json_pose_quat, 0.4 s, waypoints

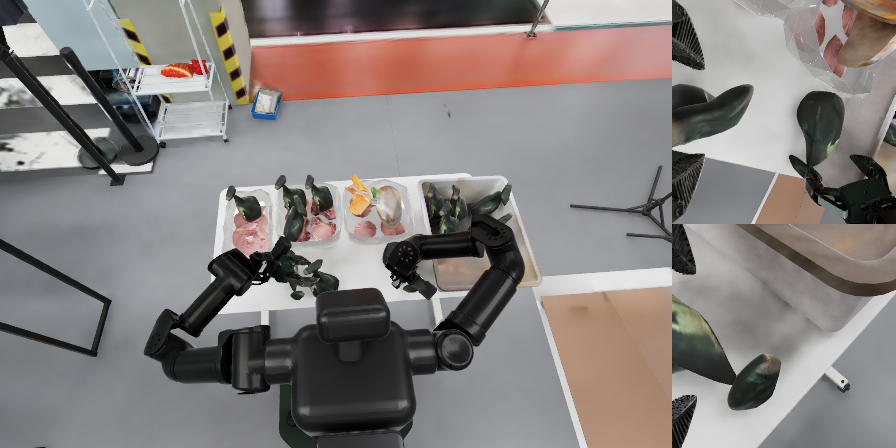R 364 -273 84, 30 -34 -89, -60 66 -46, 95. L 354 93 152, 12 -78 -62, -90 -35 26, 73. Camera -132 31 1374, 49 -2 -87, -5 -100 -1
{"right": {"position": [0.364, -0.273, 0.084], "rotation": [0.082, -0.352, 0.906, -0.220], "gripper": 0.095}, "left": {"position": [0.354, 0.093, 0.152], "rotation": [0.335, 0.773, -0.460, 0.279], "gripper": 0.073}}

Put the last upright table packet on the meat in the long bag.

{"right": {"position": [0.364, -0.274, 0.084], "rotation": [0.081, -0.353, 0.906, -0.220]}, "left": {"position": [0.357, 0.071, 0.137], "rotation": [0.339, 0.772, -0.459, 0.279], "gripper": 0.033}}
